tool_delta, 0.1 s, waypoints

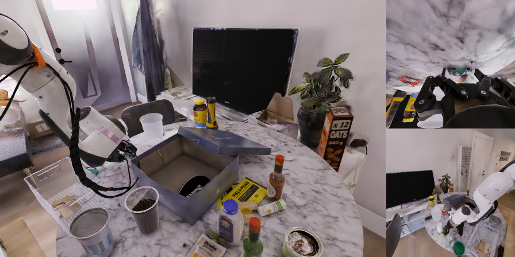R -359 568 836, 13 86 49, -97 0 25, 87. Camera 578, -3 47 88, 100 7 0

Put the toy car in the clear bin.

R499500500499500500501
